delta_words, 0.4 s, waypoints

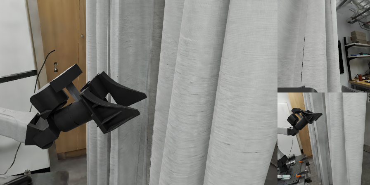R -2 237 502, 83 -52 -21, -21 5 -98, 74. Camera 708, 0 38 92, 100 0 0

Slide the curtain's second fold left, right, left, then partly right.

R right 4 down 17 tipleft 2 close 1
